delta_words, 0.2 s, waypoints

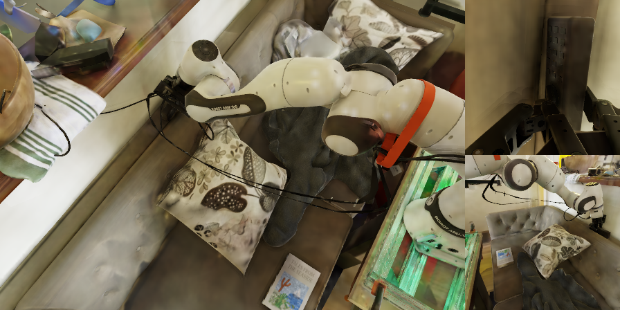R -202 911 680, -38 90 21, -79 -44 42, 33. Camera 1188, 0 89 45, 100 0 0

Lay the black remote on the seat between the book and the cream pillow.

R up 1 near 1 tipnear 1 close 33
